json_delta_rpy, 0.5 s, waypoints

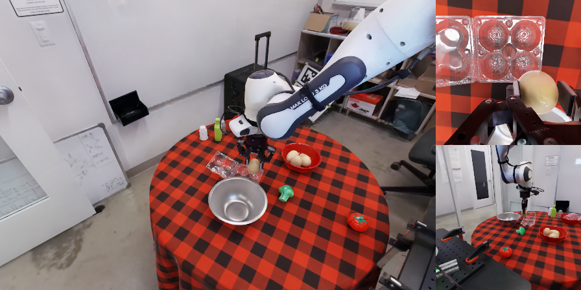R 666 -3 116, -1 0 -100, -94 -35 1, 46. Camera 305 489 699, 58 -52 -63, -68 -73 -4

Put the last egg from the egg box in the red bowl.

{"arm": {"position": {"x": -65.2, "y": -157.8, "z": 12.2}, "rotation": {"roll": 0.1, "pitch": -0.3, "yaw": 8.0}, "grip": 0.07}}
